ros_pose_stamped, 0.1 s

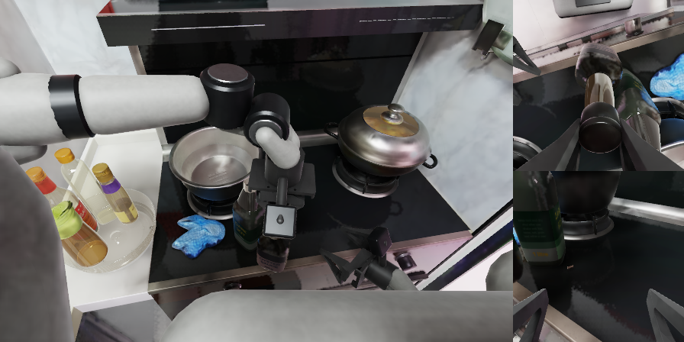R 360 -134 94, 72 67 -16, 68 -73 0, 82. L 335 15 257, -1 1 -100, 11 99 1, 30. Base. Camera 62 60 637, 70 -1 -72, 0 -100 2
right_pose: {position: {x: 0.3602, y: -0.1338, z: 0.0943}, orientation: {x: -0.710, y: -0.281, z: -0.601, w: 0.237}}
right_gripper: {position: 0.0824}
left_pose: {position: {x: 0.3354, y: 0.0153, z: 0.2573}, orientation: {x: -0.057, y: -0.998, z: -0.004, w: 0.004}}
left_gripper: {position: 0.0297}
base: {forward: 0.0000, left: 0.0000, turn_left: 0.000}

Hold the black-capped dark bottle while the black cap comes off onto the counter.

right_gripper: {position: 0.0819}
left_pose: {position: {x: 0.3631, y: -0.0116, z: 0.2442}, orientation: {x: -0.129, y: -0.992, z: -0.009, w: 0.010}}
left_gripper: {position: 0.0000}
